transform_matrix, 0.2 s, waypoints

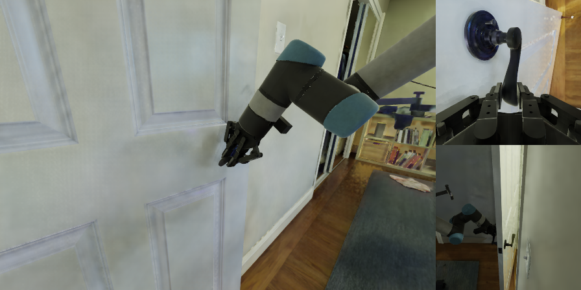R 677 154 150, 53 6 -85, -83 22 -50, 21. Camera 403 522 335, 62 -72 -31, -75 -66 1
matrix: -0.158 -0.834 0.528 0.677 -0.972 0.224 0.065 0.154 -0.172 -0.503 -0.847 0.150; gripper: 0.021

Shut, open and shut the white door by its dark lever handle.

matrix: -0.124 -0.842 0.526 0.701 -0.977 0.195 0.082 0.149 -0.172 -0.504 -0.847 0.151; gripper: 0.000
